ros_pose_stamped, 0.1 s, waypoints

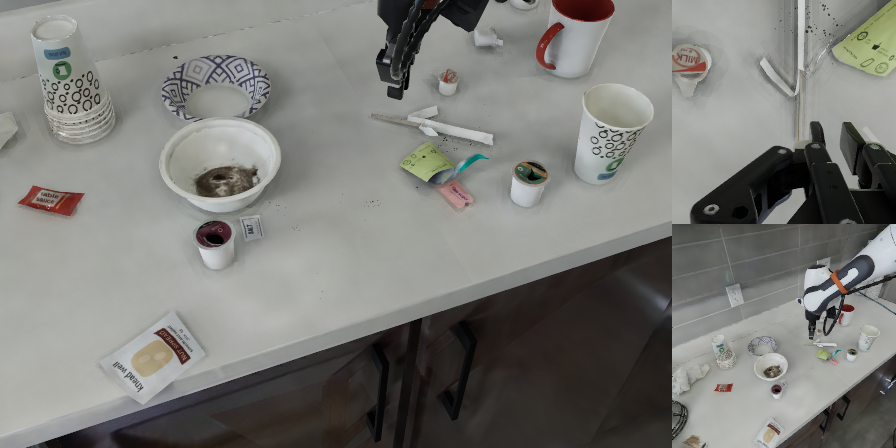R 645 96 82, -1 1 -100, -76 65 2, 19. Camera -111 439 752, 62 -21 -76, -31 -95 1
pose: {position: {x: 0.6445, y: 0.0961, z: 0.0824}, orientation: {x: 0.418, y: -0.909, z: -0.006, w: 0.005}}
gripper: {position: 0.0193}

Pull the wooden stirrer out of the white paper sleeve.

pose: {position: {x: 0.6634, y: 0.0935, z: 0.0441}, orientation: {x: 0.427, y: -0.904, z: 0.001, w: -0.001}}
gripper: {position: 0.0195}
